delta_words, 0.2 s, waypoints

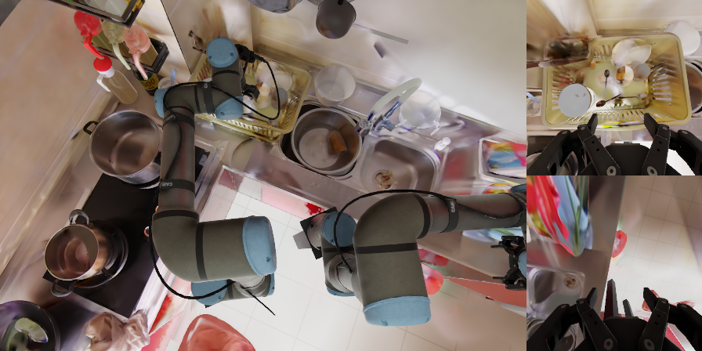R 712 924 -32, -5 100 -5, -17 -6 -98, 88. L -81 912 546, 9 97 22, 92 0 -39, 88. Camera 1171, 0 97 26, 100 0 0

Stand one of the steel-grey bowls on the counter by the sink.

R right 24 down 20 near 44 tipaway 1 cw 7 tipright 1 L down 1 tipaway 0
